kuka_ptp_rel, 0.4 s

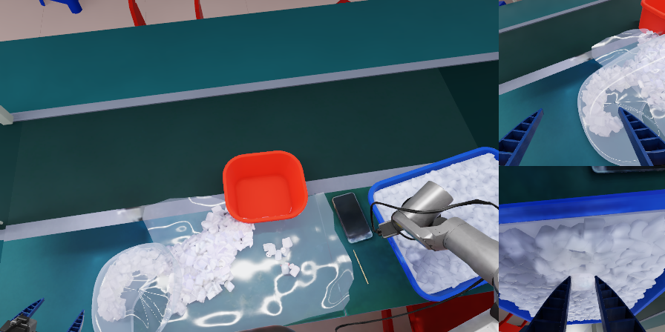R joints -65 -94 88 -94 110 -60 25, 334 -578 123, 7 -40 -91, 100 9 3, 30. L joints 31 25 56 -124 -88 -77 -35, 251 418 207, 76 -31 -57, -40 -92 -4, 102. Camera 142 -36 1115, 42 -7 -90, -16 -99 0

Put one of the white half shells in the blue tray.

R: PTP_REL {A1 0.00, A2 -0.06, A3 -0.11, A4 0.09, A5 -0.22, A6 0.20, A7 -0.13}
R: GRIP(45.1)
